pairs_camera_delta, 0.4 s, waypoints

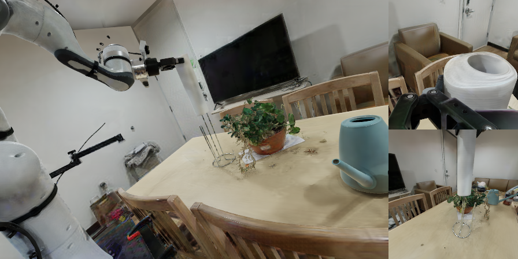R -53 -310 863, 97 -21 15, 18 14 -97, 80. Camera 426, -40 -89 -22

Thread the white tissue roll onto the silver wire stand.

position x=+5 y=+12 z=+3 rotation rx=+1.2 ry=-0.8 rz=-1.1 grip=-40
